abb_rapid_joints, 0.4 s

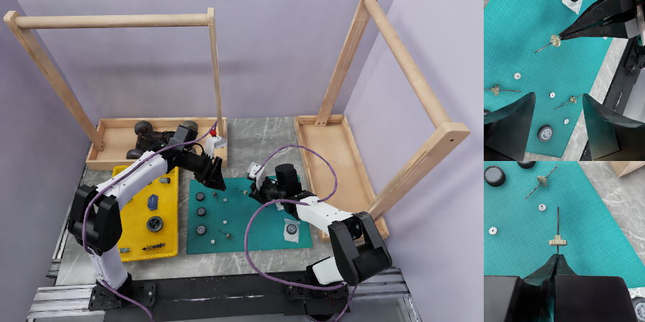R joints 18 82 35 9 -34 -26, 304 -113 86, 43 75 -50, 87 -48 4, 1. L joints -31 106 86 -37 43 3, 313 -4 164, 1 -79 -61, -73 -43 54, 55. Camera -156 -49 972, 57 -3 -82, -5 -100 1
T_ROB_R: MoveAbsJ [18.5,81.6,34.9,8.5,-34.0,-26.1], vmax, fine, tool0;
T_ROB_R: g_MoveTo 1.0;
T_ROB_L: MoveAbsJ [-30.7,106.4,86.1,-37.0,43.4,2.9], vmax, fine, tool0;
T_ROB_L: g_MoveTo 55.3;

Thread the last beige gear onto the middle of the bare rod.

T_ROB_R: MoveAbsJ [19.7,88.7,34.3,6.1,-29.8,-28.0], vmax, fine, tool0;
T_ROB_R: g_MoveTo 0.0;
T_ROB_L: MoveAbsJ [-36.0,92.2,74.2,-31.0,16.4,-0.6], vmax, fine, tool0;
T_ROB_L: g_MoveTo 56.1;
